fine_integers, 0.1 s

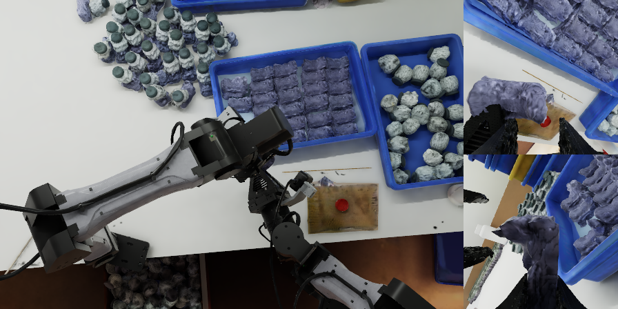R 248 14 131, 80 58 -19, 13 -46 -88, 17. L 275 14 186, 28 -29 -92, 78 -49 39, 31. Camera 97 30 952, 20 5 -98, 26 -97 0
24759,1367,13127,-18217,4397,-10084,1713,27504,1438,18586,24152,13034,1528,3133

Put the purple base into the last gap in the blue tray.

24759,1367,13127,-18217,4397,-10084,272,28021,1090,17718,24007,12943,1694,3192
